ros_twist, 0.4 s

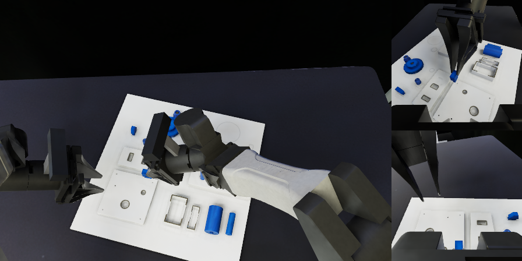R 324 77 73, 22 82 -52, 96 -28 -4, 9. L 301 194 91, 13 -86 -49, -99 -15 -2, 30. Camera 2 10 820, 49 -5 -87, -9 -100 0

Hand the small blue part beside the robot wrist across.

right_twist: {linear: {x: -0.016, y: 0.063, z: -0.008}, angular: {x: 0.00, y: 0.00, z: 0.47}}
right_gripper: {position: 0.000}
left_twist: {linear: {x: 0.001, y: 0.000, z: 0.000}, angular: {x: 0.00, y: 0.02, z: -0.01}}
left_gripper: {position: 0.030}
